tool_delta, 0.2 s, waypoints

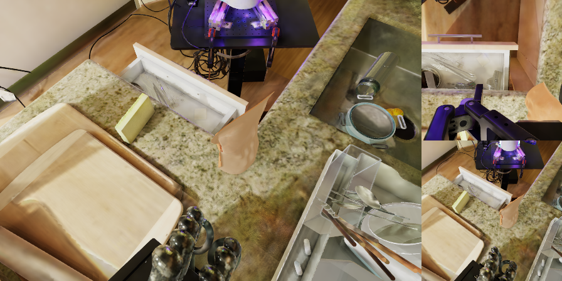R 66 226 449, 0 100 5, 82 3 -57, 89. Camera 537, -1 89 46, 100 1 0

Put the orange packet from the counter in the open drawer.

R413536501496496537500
